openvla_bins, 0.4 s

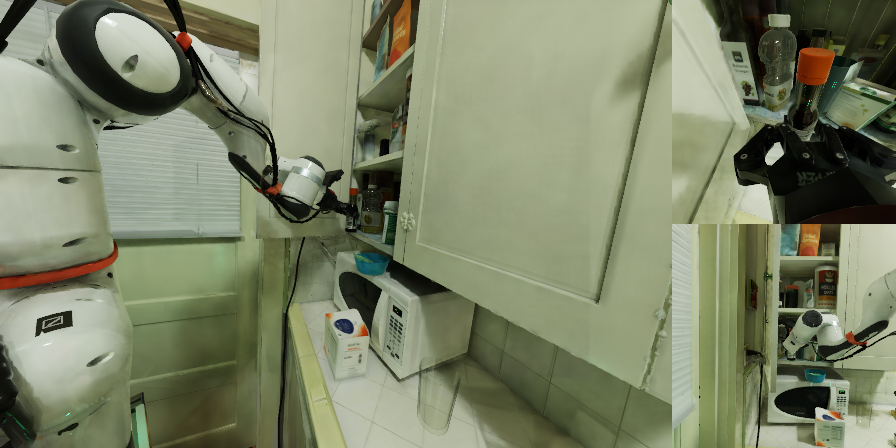R 64 -34 826, 74 41 54, 53 15 -83, 46. Camera 515, 7 -99 -13

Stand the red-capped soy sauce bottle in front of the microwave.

128 128 128 128 128 128 15
